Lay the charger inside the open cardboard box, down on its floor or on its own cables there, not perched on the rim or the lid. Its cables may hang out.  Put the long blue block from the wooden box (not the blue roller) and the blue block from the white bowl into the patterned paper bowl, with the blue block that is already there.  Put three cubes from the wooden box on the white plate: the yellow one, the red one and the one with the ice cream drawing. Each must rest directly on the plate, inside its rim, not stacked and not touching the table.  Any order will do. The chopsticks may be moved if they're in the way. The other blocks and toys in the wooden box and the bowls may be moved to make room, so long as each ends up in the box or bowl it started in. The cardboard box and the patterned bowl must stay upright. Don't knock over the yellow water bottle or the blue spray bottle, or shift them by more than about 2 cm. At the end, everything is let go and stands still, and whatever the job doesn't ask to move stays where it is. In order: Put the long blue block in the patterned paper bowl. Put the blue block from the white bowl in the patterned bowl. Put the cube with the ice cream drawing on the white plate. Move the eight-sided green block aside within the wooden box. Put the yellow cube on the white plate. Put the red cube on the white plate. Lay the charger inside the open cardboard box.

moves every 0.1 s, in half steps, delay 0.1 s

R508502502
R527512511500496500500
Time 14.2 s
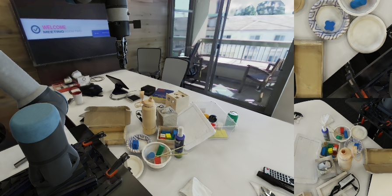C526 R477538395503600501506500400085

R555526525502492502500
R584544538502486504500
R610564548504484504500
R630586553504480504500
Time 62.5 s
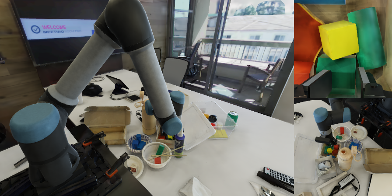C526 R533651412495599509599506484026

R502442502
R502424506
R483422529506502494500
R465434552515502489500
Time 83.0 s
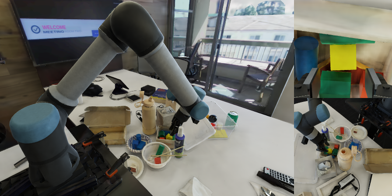C526 R535646421459591507495506400042

R492532502
R492534502
R492528502
R494520504
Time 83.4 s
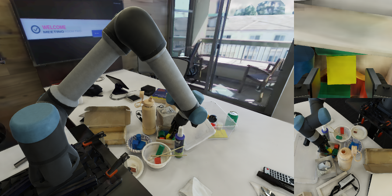C526 R534652421459591507495506400042

R494512504
R496508504
R496504502
R496502502502500500475
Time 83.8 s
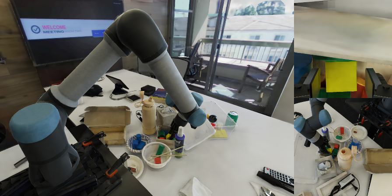C526 R534653422459591507495506400042

R498500502502500500475
R498500502502500500477
R500500500500500500491
R500500500500500500490
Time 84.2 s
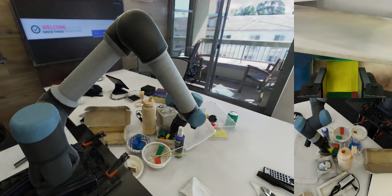C526 R533653422459591508495506400027

R500500500500500500490
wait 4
R502486500
R504472500
R506448500
R506436500
R508426498
R506428498
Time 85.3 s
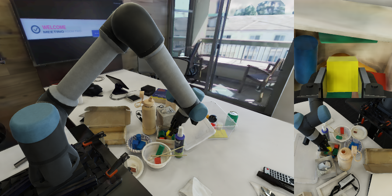C526 R534645422459591508495506400027

R491410488499492486490
R475392477495484472490
R477420481495486476490
R492462492499494488490
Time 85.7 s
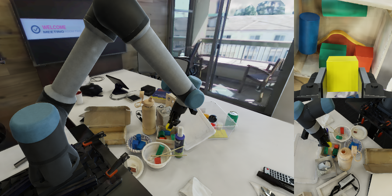C526 R531627419469595503502504400027

R504496502
hold
hold
hold
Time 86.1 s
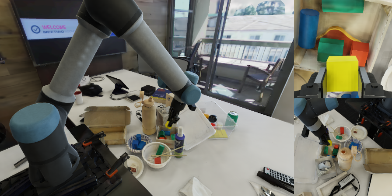C526 R531627419470595504502505400027

hold
R496500496
R487508485500496496490
R469516470500494492490
R452526454501492488490
R435528439501490484490
R421530430501488480490
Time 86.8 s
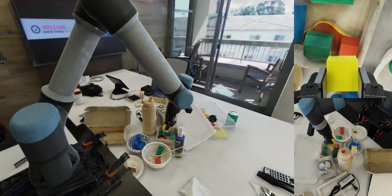C526 R523631412475597503507505400027

R406526423501486478490
R394520419499488478490
R382512416497488478490
R378504418497488478490
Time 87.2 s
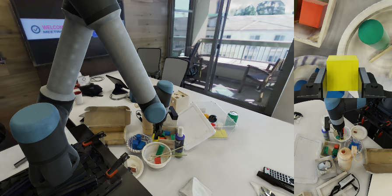C526 R504635398489599501516503401027

R378496424497486480490
R383488432497488480490
R393484441495490482490
R408482451497492486490
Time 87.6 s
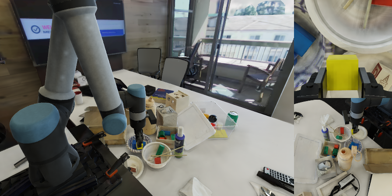C526 R483634385502600499524498403027

R428484462497494490490
R455488478498496494490
R481494489
R496498496
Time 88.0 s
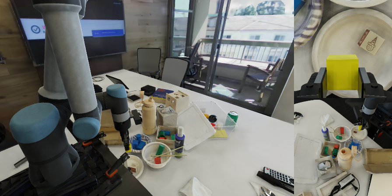C526 R473632381507600497527496404027

hold
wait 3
R500512498
R500524498
R498534498
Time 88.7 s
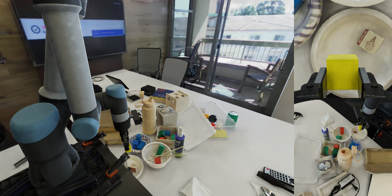C526 R473633380507600497527496404027

R498534500
R498534500
R498526500
R498526498502500502490
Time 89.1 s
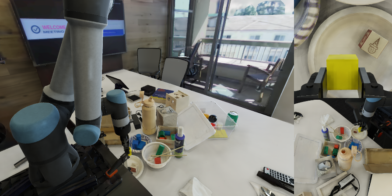C526 R473639380507600497527496404027

R500528498
R500534498
R500534500
R500534500500498502490
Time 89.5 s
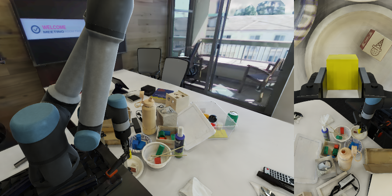C526 R473644380506600498527497404027

R500526500
R500526500
R500528500
R500536500
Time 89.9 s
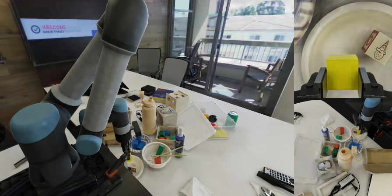C526 R473649380505600498528497404027

R502530500
R502522502
R502514502
R500508502
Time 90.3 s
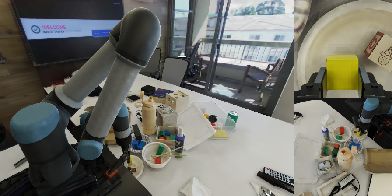C526 R473653380505600498527497404027

R500504500
R500502500500500500514
R500502500500500500513
R500502502500500500513
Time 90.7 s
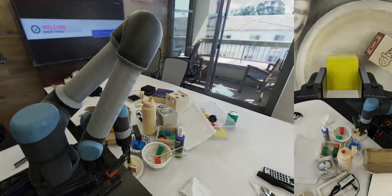C526 R473654380505600498527497404036

hold
hold
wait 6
R498486500
R498472500
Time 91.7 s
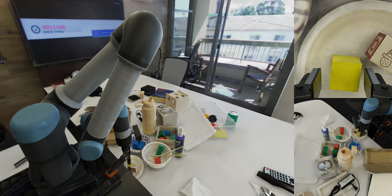C526 R473653380505600498527497404040

R498454500
R500446500
R513418511504486504500
R529396523506470508500
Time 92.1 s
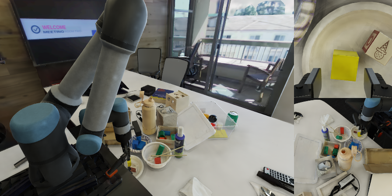C526 R473646380505600498528497404040

R552384539508458508500
R562392545508458508500
R574402552510458508500
R577408556510458508500
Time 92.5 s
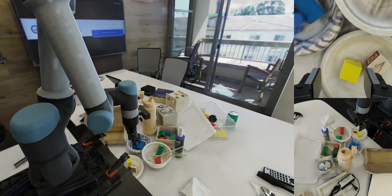C526 R483625388497600504553504415040

R579412558508456508500
R579414558508456508500
R550444537506472506500
R523474515504488502500
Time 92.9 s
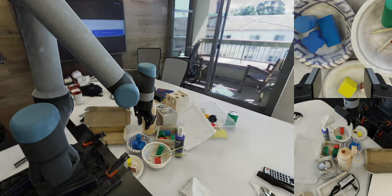C526 R497610398491599507572512432040

R498498500
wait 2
R510504504500496500500
R533520518502484504500
R562548535504466508500
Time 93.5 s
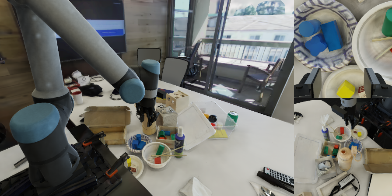C526 R498610398490599507573512433040

R586580552507450512500
R591610563509440514500
R587628566511440515500
R571634560511444515500
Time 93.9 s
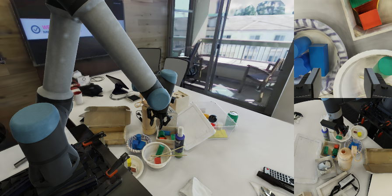C526 R513625407481598507589520458040

R552622549509454512500
R530586532508468508500
R511542515504486504500
R500512504
